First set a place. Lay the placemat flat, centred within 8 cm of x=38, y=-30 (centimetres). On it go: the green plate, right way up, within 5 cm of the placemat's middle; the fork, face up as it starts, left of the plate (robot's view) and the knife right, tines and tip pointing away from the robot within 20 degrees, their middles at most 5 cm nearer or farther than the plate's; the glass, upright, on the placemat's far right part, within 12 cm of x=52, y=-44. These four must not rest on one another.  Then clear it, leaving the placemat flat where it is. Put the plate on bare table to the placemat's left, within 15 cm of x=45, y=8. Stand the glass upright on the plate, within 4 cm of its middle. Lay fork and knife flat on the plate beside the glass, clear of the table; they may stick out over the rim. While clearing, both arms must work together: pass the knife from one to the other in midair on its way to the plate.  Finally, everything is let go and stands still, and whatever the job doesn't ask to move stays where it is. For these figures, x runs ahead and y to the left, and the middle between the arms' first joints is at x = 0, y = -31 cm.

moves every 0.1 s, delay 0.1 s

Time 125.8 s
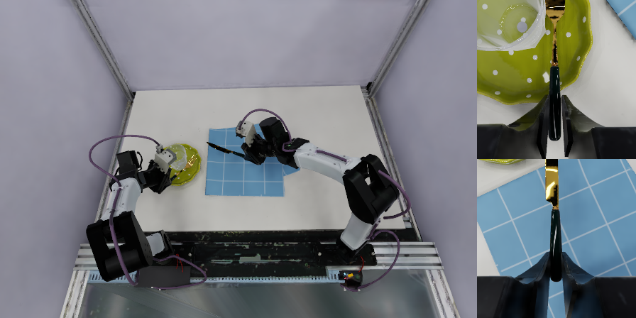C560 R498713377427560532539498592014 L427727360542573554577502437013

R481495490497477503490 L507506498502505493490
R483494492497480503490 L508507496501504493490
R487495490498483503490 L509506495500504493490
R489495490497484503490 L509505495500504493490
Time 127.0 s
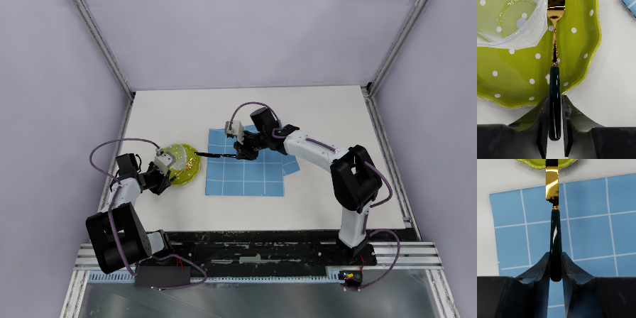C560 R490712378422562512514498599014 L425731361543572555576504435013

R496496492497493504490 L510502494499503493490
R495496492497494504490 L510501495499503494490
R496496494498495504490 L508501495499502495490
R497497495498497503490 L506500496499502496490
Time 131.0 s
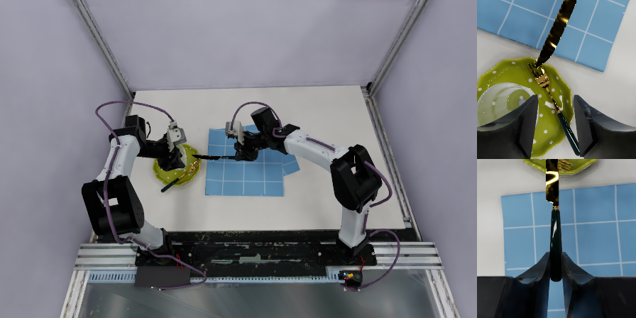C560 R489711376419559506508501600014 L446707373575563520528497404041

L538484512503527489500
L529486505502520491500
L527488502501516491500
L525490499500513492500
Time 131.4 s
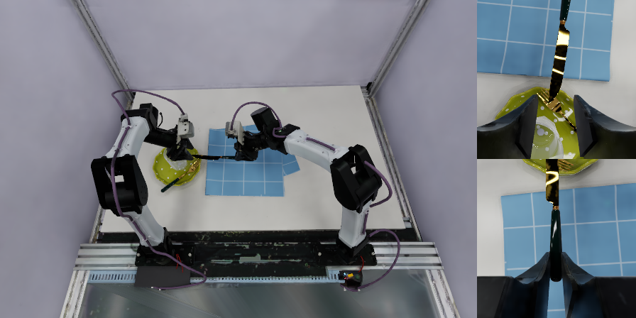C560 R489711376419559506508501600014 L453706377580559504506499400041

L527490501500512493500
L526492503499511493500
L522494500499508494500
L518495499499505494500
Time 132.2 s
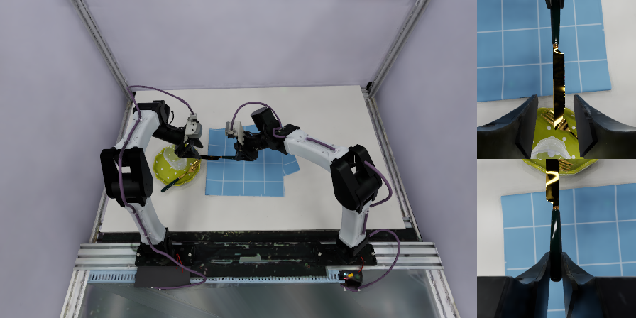C560 R489711376419559506508501600014 L461706378582557494492501400041

L513499499498500496500
L511499499497499496500
L509499498497499496500
L509499497497499496500
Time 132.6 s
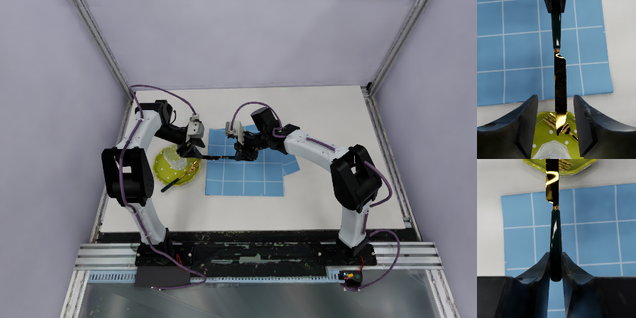C560 R489711376419559506508501600014 L462706379582557494492502400041

L509498497497500496500
L509498497497500496500
L508497498497500496500
L506498498498500497500
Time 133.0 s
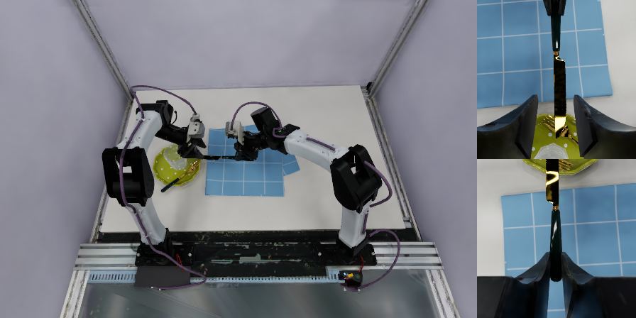C560 R489711376419559506508501600014 L464706378583555493492501400041

L503499499
hold
hold
hold
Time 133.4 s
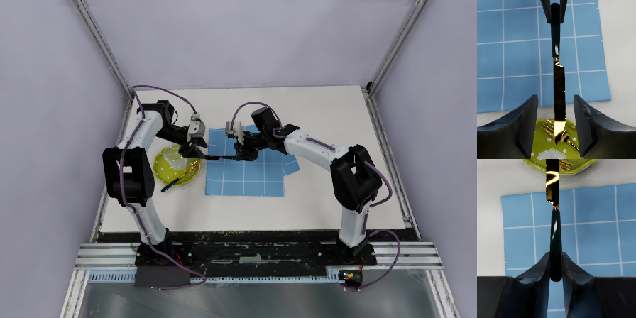C560 R489711376419559506508501600014 L464705378584553493492500400041

hold
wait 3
L504504498
L509508497
L513512496
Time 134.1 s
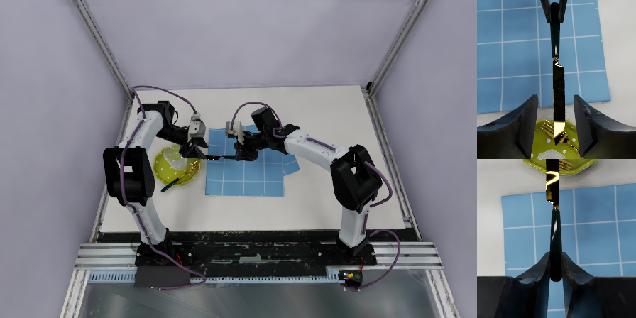C560 R489711376419559506508501600014 L465706377584553492491498400041

L514511498
L510505503503499500500
L508501505505498500500
L507499506506498500500
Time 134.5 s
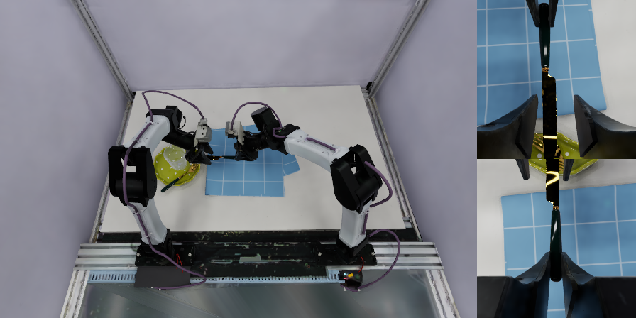C560 R489711376419559506508501600014 L469711375584553489491495401041

L506498505505498500500
L507495505506499500500
L506493506507499500500
L505493505506499500500
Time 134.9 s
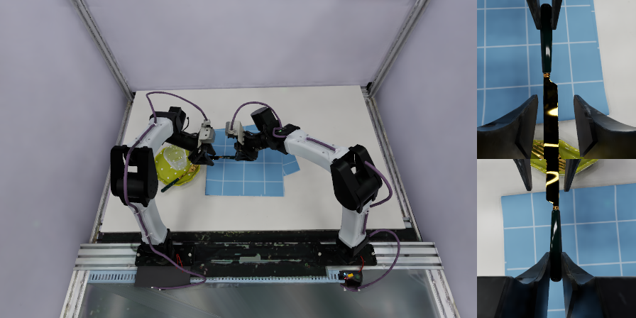C560 R489711376419559506508501600014 L472713375584553489491494401041

L505494504506499500500
L506494505506499500500
L505494504506499500500
L503492505506499499500
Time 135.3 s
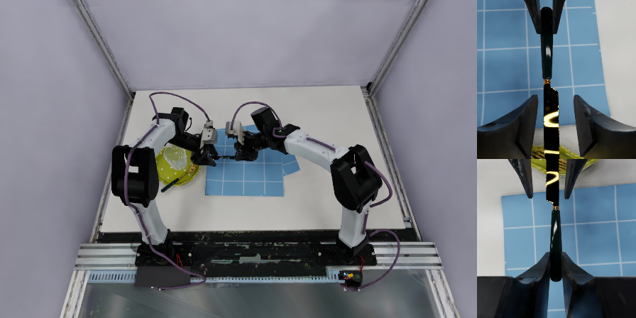C560 R489711376419559506508501600014 L474715375584553489491494401041

L500491505507499499500
L499490505507499499500
L499490505506499500500
L499489505506499500460
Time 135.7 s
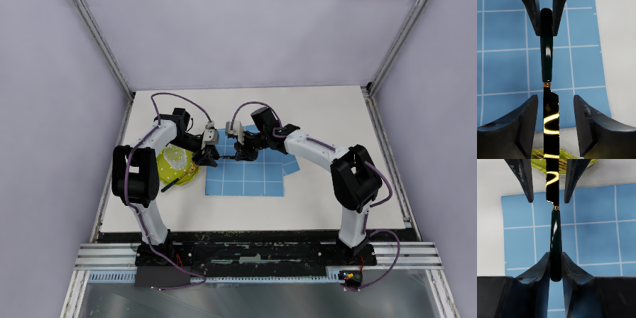C560 R489711376419559506508501600014 L474715375584553490491495401041

L499490505506499500460
L499494504504500500473
R500502501 L500497502502500500485
R500504501 L500499502502500500485
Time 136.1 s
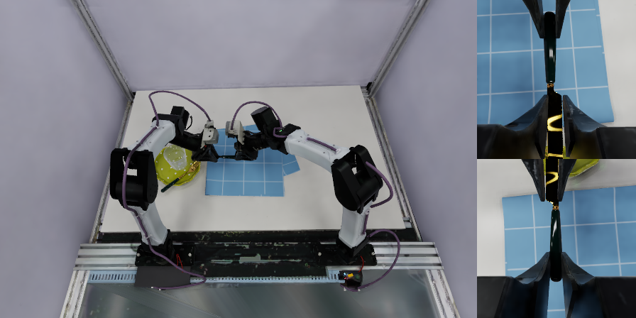C560 R489710376419558506508501600014 L474713376584554492492498400016

R500504501 L500499502501500500485
R500504501 L500499502
R500504501
R500504501
R500504501
R500503501
R500503501
R500503501
R500503501
R500503501
R500503500
R500503500
R500503500
R500503501
R500503500499500499531
R500502500499500499531
R501502500499500499528
R500497500
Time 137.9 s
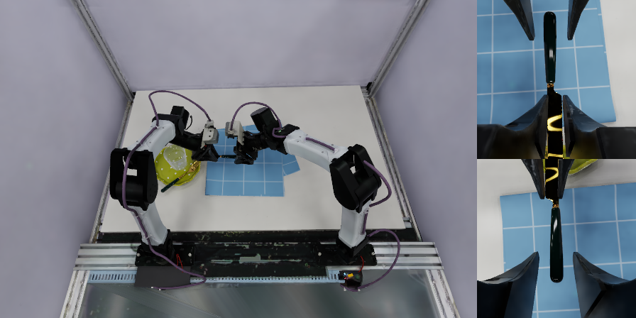C560 R489713376420560506509502600043 L474713376584554493492499400016

R500492500
R499492500
R499493500
R499494499
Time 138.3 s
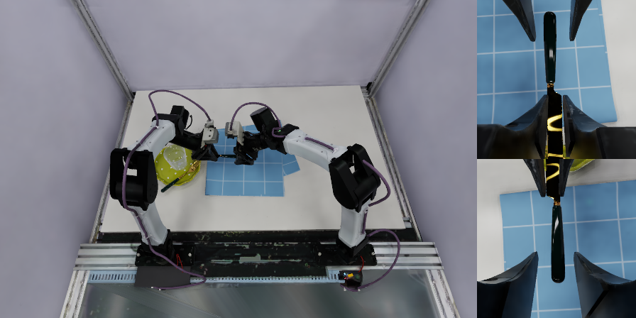C560 R489712376420560506509502600043 L474713377584554493492500400016

R499495499
R507490499
R514484498
R523478497
R529471497502499502500
R529472499502498503500 L498491499500499499490
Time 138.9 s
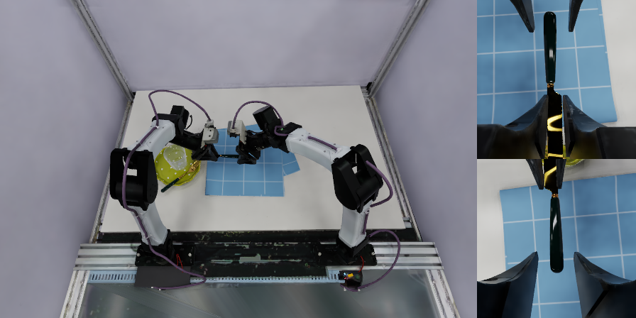C560 R494709377421560507511503599043 L474713377584554493492500400016

R527478501501497502500 L495482499500498499490
R518490499500496501500 L487472501500493499490
R509495497500496501500 L479467503499489500490
R502496494500496501500 L466475506498482500490
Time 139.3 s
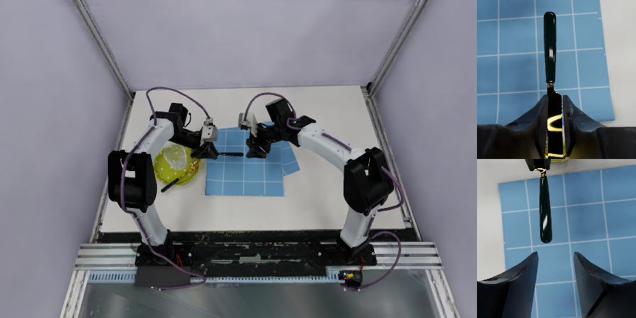C560 R501705379420560508511502599043 L472706377584554497495502400016

R500496494501496502500 L458485508497478500490
R499495495501497502500 L454497508496475500490
R499495496501497502500 L453507507496475500490
R499495497501498502500 L453513509496475500490
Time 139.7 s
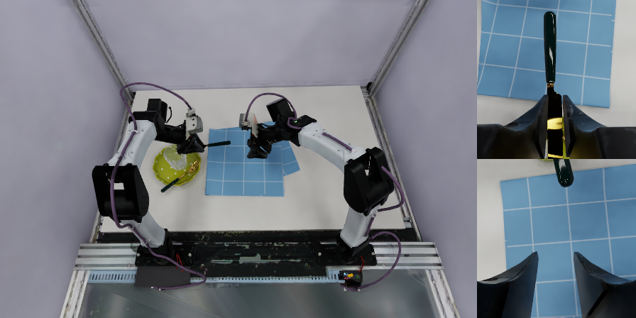C560 R501705378420560506510503600043 L460699379584553516518501402016

R500496497 L453513512497474500490
R500496498 L452513514498474501490
R501498499 L451512514498474502490
L450511515499474502490
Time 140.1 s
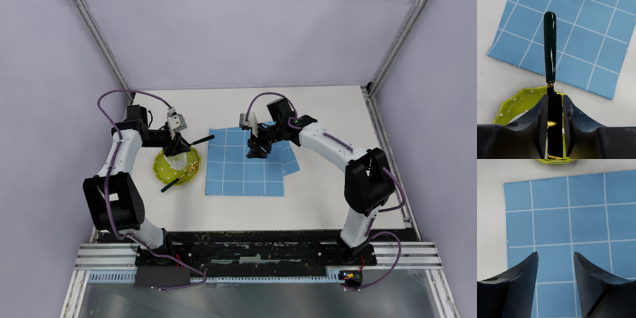C560 R500703377419558506508501600043 L446699381578551535541499409016

R501504500 L449512515499473502490
R501505500 L449516514499474502490
R501505500 L449519514498476503490
R501505500 L449524514499480503490
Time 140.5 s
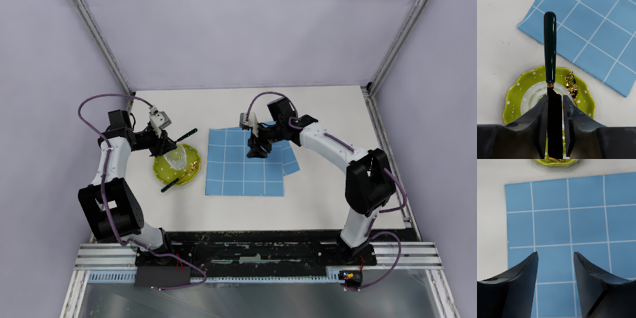C560 R500702377419558506508501600043 L433700384569551552561498421016

R501504500 L450528514499483503490
R500503501 L452536512498487503490
R500502501 L454544511497490502490
L459551510497493502490
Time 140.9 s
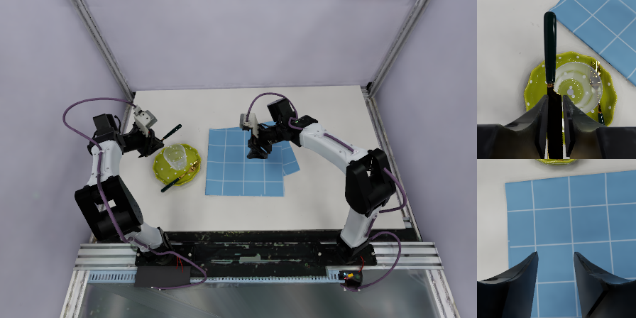C560 R501703377419558505508502600043 L420703388560551561572498430016

L463552509498496503490
L477551506500498503490
L489550504500500503490
L500547502
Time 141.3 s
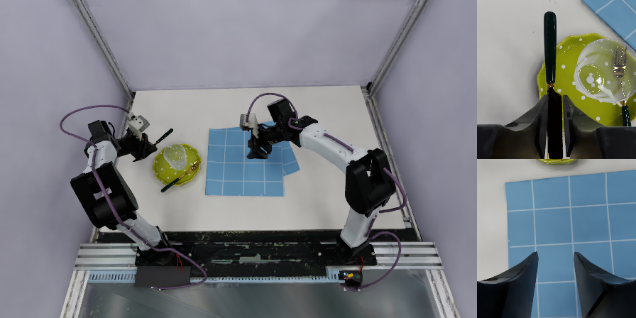C560 R501703377419558505508502600043 L413714389558553562575496433016

L503542502
L503534503501500503490
L503531502
L503529502
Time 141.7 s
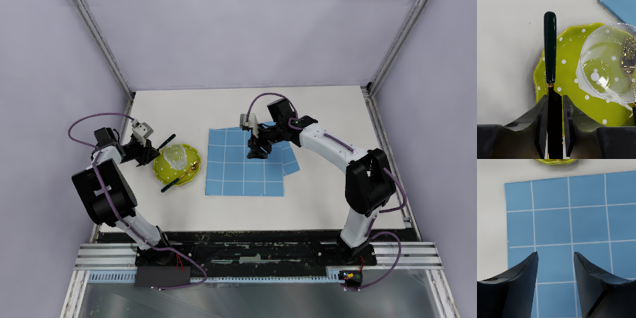C560 R501703377419558505508502600043 L414721390558552563574499433016

L503530501
L502530500498498501490
L502529499498498501490
L501528498497498501490
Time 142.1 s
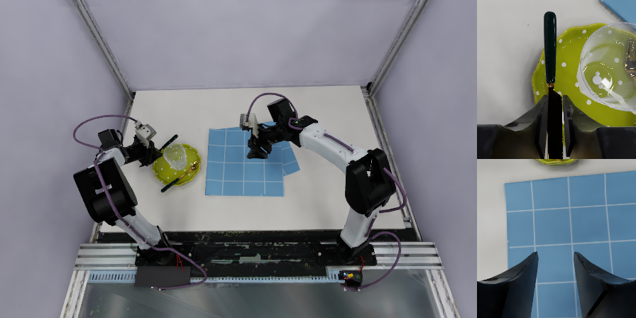C560 R501703377419558505508502600043 L415724390558551563574500433016

L501528498497498502490
L502528498497498502490
L502528497497498502490
L500526497497498502490
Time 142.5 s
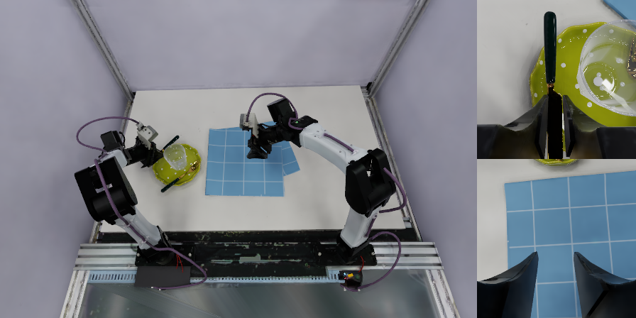C560 R501703377419558505508502600043 L416726390558551564574500433016

L498523498497498502490
L498522497497498502490
L498521497496498501490
L498522496496498501490
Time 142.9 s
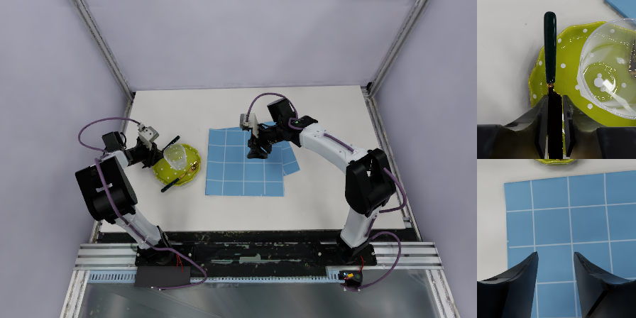C560 R501703377419558506508501600043 L416727391558551564574501433016

L499519496496499501490
L499512497
L499503500
L499499502
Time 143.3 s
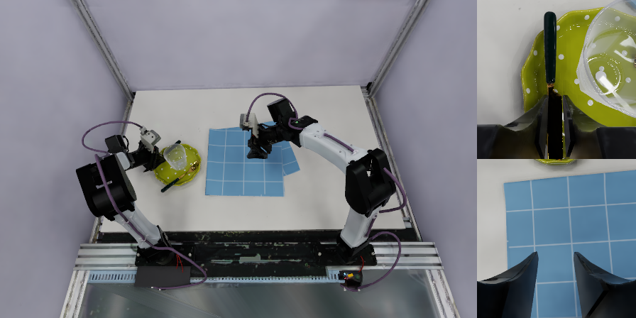C560 R501703377419558506508501600043 L416732389556554563575498434016

hold
hold
hold
L501499500500500500519
L501499500500500500519
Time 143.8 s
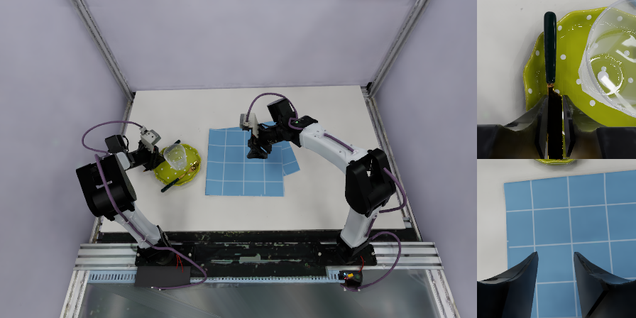C560 R501703377419558506508502600043 L416732390556554563575499434016

L501499500500500500517
hold
hold
hold
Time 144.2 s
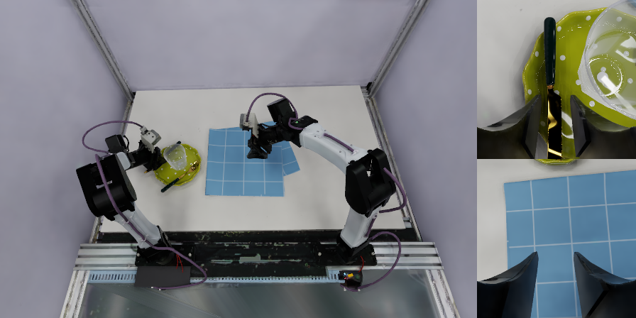C560 R501703377419558506508502600043 L416732390556554563575499434033

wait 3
L499491501502500501500
L498483502505500502500
L494472502505500502500
L490463502504500502500
L487457500
L484454501500500500500
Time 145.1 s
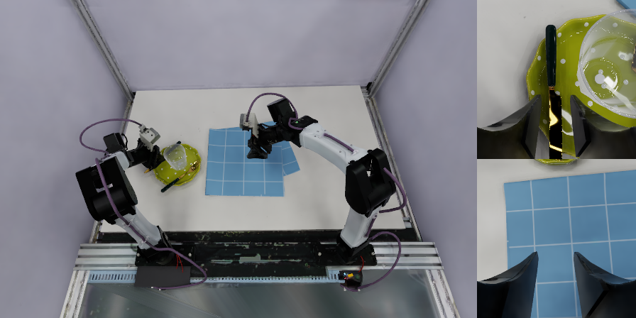C560 R501703377419558506508502600043 L415725390556553564574502433033

L481452497498500499500
L483451492497500497500
L489449485497501497500
L495446479497501496500
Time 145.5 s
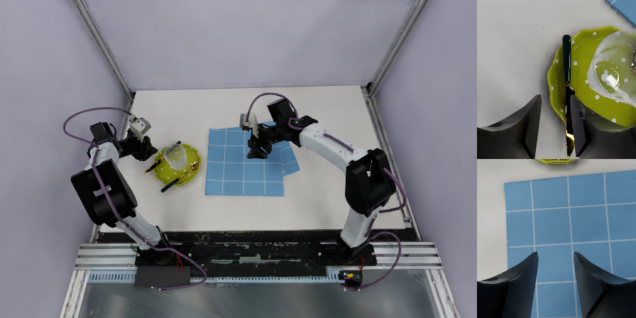C560 R501703377419558506508502600043 L409713391554555564575502434033

L500448477498502496500
L502452478499502496500
L503467483499501496500
L504480487499501496500
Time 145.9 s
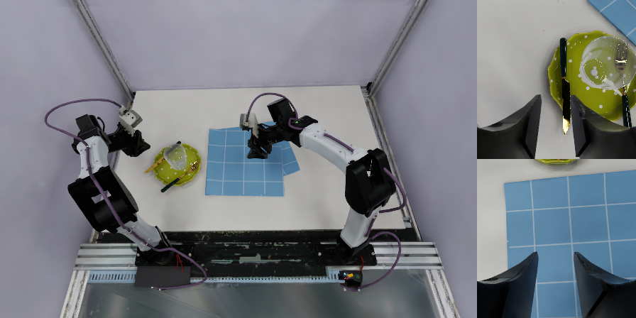C560 R501703377419558506508502600043 L408701387555555563575501434033

L503487492500501497500
L501488495
L499487498503500498500
L499486499503500498500
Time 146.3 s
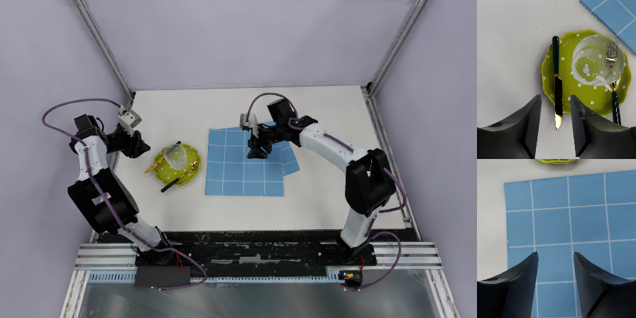C560 R501703377419558506508502600043 L409701385556556561575498433033

L499487500503500499500
L499488500
L500493500
L500498499
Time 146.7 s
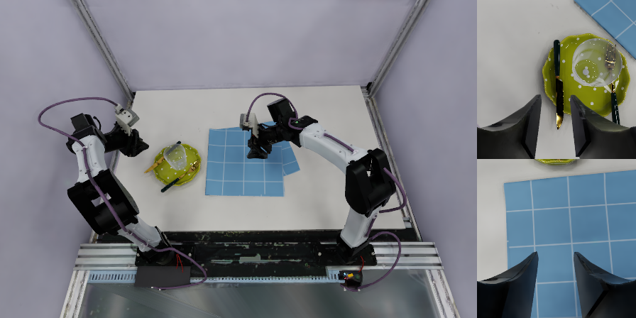C560 R501703377419558506508502600043 L409697385556554563575500433033

hold
L500503500
L500502500
L500502500
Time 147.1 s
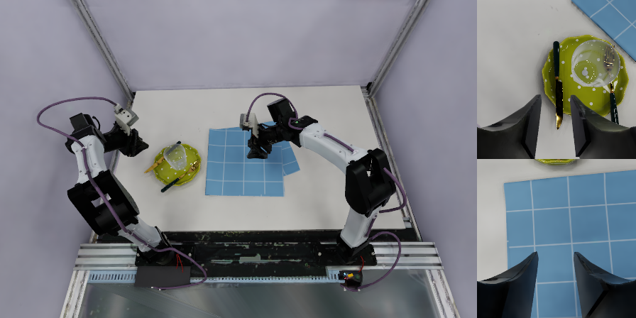C560 R501703377419558506508502600043 L409697385557553563574499433033

L500502500
L500502500
L500502500
L500502500
